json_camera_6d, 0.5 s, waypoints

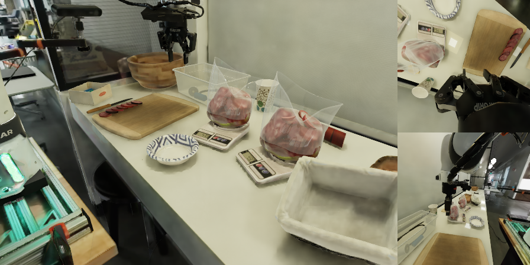R -72 -254 902, 2 85 53, -90 -21 38, 58. Camera 416, -3 -88 -47
{"arm": {"position": [-0.072, -0.254, 0.902], "rotation": [-0.438, 0.481, -0.759, -0.899, -0.212, 0.384], "gripper": 0.058}}

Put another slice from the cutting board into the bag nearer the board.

{"arm": {"position": [-0.238, -0.172, 1.039], "rotation": [-0.678, 0.460, -0.573, -0.733, -0.376, 0.566], "gripper": 0.065}}
